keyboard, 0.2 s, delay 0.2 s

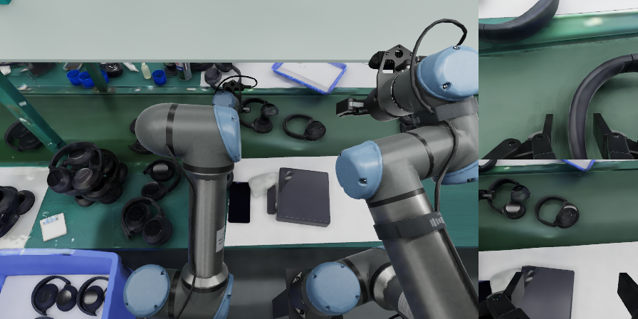R 306 525 455, 1 86 51, 100 0 -3, 88. L 2 940 833, 16 80 58, 98 -9 -16, 40. Camera 952, 1 85 52, 100 -1 0

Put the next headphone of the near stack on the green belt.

L> r10 x1
